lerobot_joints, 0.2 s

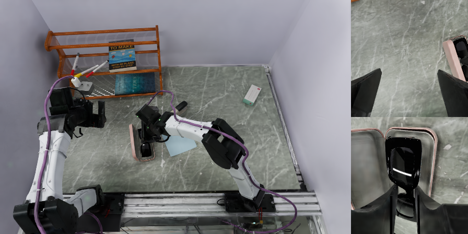R joints 54 126 94 -28 -2 48, 276 129 38, 27 41 -87, 17 -91 -37, 24. L joints 9 65 62 -44 12 13, 297 319 216, 69 -12 -71, -17 -99 0, 91. Camera -135 4 952, 50 -1 -86, -1 -100 1
{"right_j1.pos": 54.4, "right_j2.pos": 126.5, "right_j3.pos": 93.7, "right_j4.pos": -28.0, "right_j5.pos": -1.5, "right_j6.pos": 47.7, "right_grip.pos": 26, "left_j1.pos": 8.9, "left_j2.pos": 65.1, "left_j3.pos": 61.7, "left_j4.pos": -43.7, "left_j5.pos": 12.4, "left_j6.pos": 13.2, "left_grip.pos": 99}

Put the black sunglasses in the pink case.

{"right_j1.pos": 54.5, "right_j2.pos": 127.4, "right_j3.pos": 93.3, "right_j4.pos": -26.6, "right_j5.pos": -1.5, "right_j6.pos": 47.8, "right_grip.pos": 19, "left_j1.pos": 8.9, "left_j2.pos": 65.1, "left_j3.pos": 61.7, "left_j4.pos": -43.7, "left_j5.pos": 12.4, "left_j6.pos": 13.2, "left_grip.pos": 100}
